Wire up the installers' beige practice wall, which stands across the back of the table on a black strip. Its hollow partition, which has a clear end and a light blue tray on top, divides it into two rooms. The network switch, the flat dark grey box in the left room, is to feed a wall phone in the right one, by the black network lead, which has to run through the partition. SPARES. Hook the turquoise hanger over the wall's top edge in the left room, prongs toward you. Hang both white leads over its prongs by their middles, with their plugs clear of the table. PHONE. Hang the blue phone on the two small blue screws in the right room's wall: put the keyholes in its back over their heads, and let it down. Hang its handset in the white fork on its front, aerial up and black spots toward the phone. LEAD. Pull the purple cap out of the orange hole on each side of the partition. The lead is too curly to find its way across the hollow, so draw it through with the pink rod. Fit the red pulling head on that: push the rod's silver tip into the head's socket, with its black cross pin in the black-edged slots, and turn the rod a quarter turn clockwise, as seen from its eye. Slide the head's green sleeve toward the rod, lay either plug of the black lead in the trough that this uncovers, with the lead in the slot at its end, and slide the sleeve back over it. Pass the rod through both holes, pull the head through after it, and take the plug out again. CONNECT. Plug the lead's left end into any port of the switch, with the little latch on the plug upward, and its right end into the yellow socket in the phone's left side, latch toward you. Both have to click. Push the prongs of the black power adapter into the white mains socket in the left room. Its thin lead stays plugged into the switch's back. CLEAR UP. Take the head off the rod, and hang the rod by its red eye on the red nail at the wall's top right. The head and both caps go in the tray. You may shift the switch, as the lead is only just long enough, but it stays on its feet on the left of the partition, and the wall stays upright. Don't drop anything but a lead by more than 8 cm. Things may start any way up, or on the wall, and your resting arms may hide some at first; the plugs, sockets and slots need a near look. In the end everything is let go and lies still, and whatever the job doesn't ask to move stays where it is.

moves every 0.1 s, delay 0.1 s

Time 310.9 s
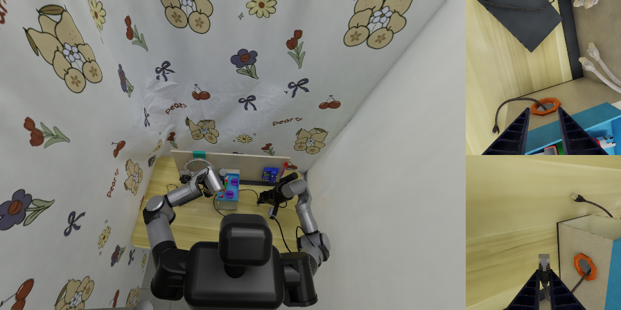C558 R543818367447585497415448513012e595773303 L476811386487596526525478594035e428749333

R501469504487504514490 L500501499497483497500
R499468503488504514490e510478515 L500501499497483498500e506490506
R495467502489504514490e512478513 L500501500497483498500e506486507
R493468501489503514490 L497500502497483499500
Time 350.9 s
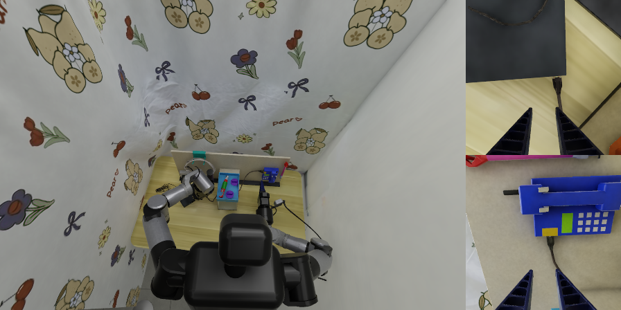C558 R548806394507501600499600499027e598777292 L464841384493599511584500555029e427749333

L505511518498491498500
L501505512499495499500
L499506506
L501508504500499500500
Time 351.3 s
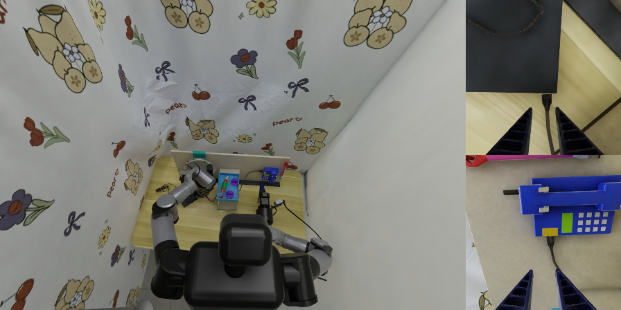C558 R548806394507501600499600499027e598777292 L466845389494600508579500562029e435751334

L500509503
L499508502
L499506501
L500506500
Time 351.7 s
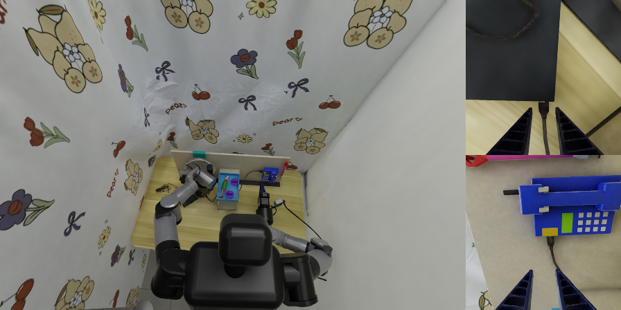C558 R548806394507501600499600499027e598777292 L466848390494600508578500562029e438753335

L499506500
L499506500
L499506501
L499504500
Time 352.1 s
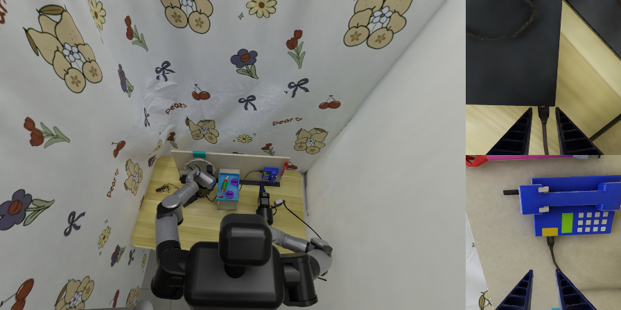C558 R548806394507501600499600499027e598777292 L466850390494600508578500562029e440754334

L499502500
hold
L500500501500499500471
L501500500500499500471
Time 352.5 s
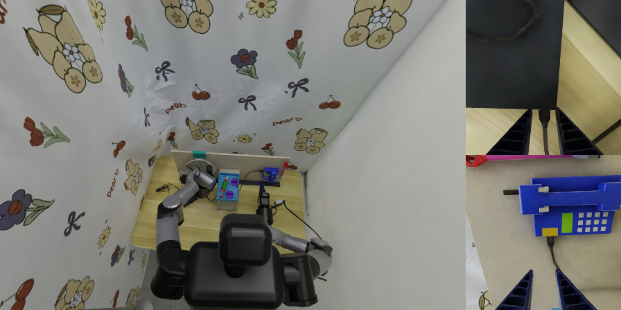C558 R548806394507501600499600499027e598777292 L465851390494600508578500563023e440754334

L500500500500500500484
L500500500500500500488
L500500500500500500488
L500500500500500500488
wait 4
L500499501
L499499502500502499490
L498500503
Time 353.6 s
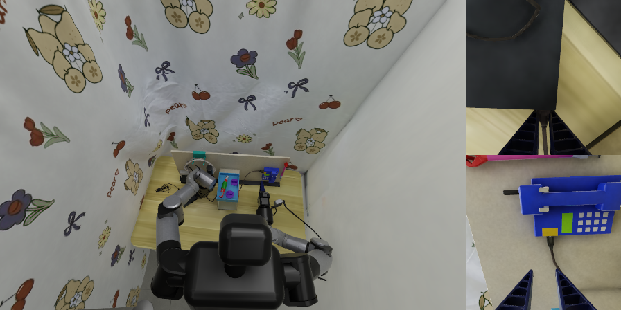C558 R548806394507501600499600499027e598777292 L465851390494600507578500562013e441754334

L498500503501502500490
L498500504
L498500505501502500490
L497500506501503500490
